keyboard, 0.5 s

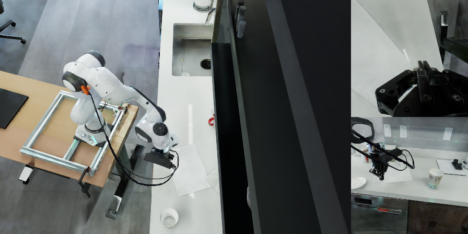R -70 1510 693, 0 100 0, -93 0 36, 6. Camera 1570, 0 84 54, 100 0 0

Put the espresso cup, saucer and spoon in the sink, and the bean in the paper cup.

> x6
